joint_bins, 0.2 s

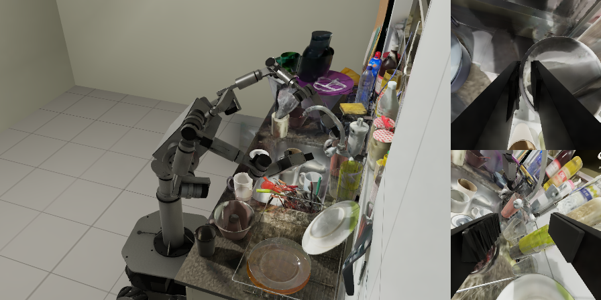R joints 118 84 -113 -99 94 -49 21, 724 -235 263, 59 77 -25, 65 -27 71, 65. L joints 104 -61 -131 -66 -99 54 -66, 892 251 115, 57 0 -82, 11 -99 8, 12. Base. Head -2 42. Camera 681 -1623 1236, -17 81 -56, 98 20 0

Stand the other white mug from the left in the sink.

128 128 128 128 128 128 128 228 110 126 138 102 135 131 105 0 128 128 128 128 128
